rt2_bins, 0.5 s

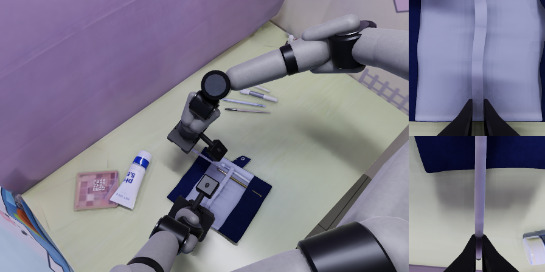R 468 4 61, 26 5 -96, -16 99 1, 5. L 301 107 24, 8 -50 -86, -99 -17 0, 10. Camera 103 303 889, 35 -37 -86, -72 -69 0

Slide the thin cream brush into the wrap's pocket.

0 126 132 108 128 128 128 255 128 128 128 128 128 128 255
